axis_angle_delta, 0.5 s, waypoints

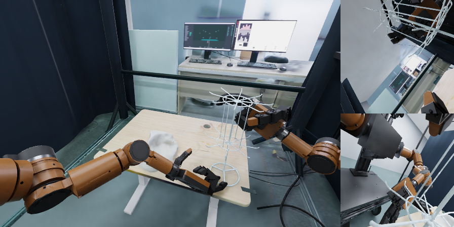R 608 -261 328, -55 83 2, -80 -54 28, 131, tips -96 -54 163, -166 -192 133, -142 -215 130, -38 -89 39, -19 -109 35. L 621 -138 110, 88 -40 27, -37 -92 -14, 150, tips -94 46 167, -173 201 128, -162 233 108, -37 91 42, -18 109 36. Base. Camera 89 1 649, 87 0 -50, 0 -100 0

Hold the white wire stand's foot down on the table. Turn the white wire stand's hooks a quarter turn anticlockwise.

right position: -0.5 0.2 0.0; rotation: 0.03 0.03 -1.00 14.5; gripper: 13.1; thumb: 0.0 0.0 0.0; index: 0.0 0.0 0.0; ring: 0.0 0.0 0.0; little: 0.0 0.0 0.0
left gripper: 15.1; thumb: 0.1 0.0 0.0; index: 0.0 0.0 0.0; middle: 0.0 0.0 0.0; ring: 0.0 0.0 0.0; little: 0.0 0.0 0.0
base: 0.0 0.0 -0.2
